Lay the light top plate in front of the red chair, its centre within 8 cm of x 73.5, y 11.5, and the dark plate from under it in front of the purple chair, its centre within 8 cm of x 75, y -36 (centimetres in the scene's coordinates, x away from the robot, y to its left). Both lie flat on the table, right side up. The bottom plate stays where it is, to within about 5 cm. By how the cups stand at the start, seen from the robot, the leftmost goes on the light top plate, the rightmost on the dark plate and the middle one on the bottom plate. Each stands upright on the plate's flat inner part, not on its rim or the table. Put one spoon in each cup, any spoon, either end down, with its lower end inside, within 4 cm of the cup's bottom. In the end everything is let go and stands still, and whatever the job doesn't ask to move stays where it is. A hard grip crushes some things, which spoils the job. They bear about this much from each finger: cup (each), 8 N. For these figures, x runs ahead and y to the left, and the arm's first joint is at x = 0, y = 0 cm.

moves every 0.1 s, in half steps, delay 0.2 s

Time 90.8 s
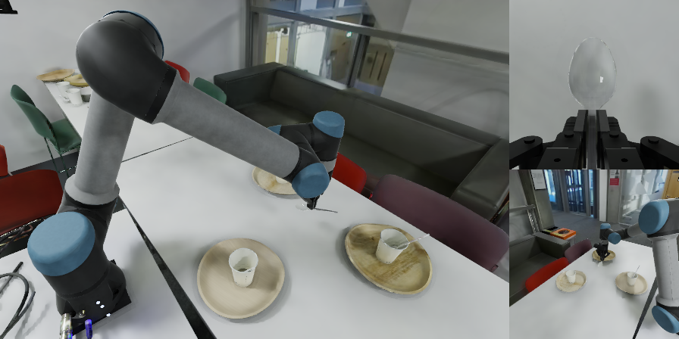C537 R549649406504600503573496568005

R474470646469492470494
R474472644469492472494
R474472644469494472494
R474474644469494472494
R474474642469492472494
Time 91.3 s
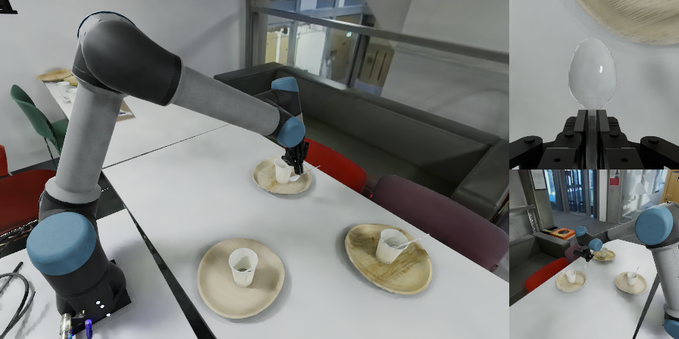C537 R543640439527594480567496574005

R477480625474492476494
R480482606477494481494
R485492573484496486494
R490496552489498492494
R495506523495498495494
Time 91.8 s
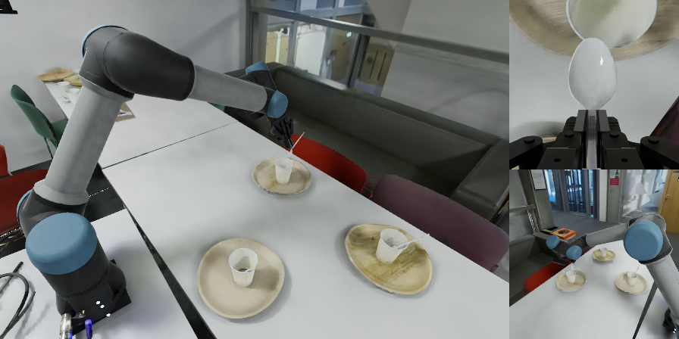C537 R538633467545582464563499578005

R498508512
R500510500
R498510500
R500510500
R500508500
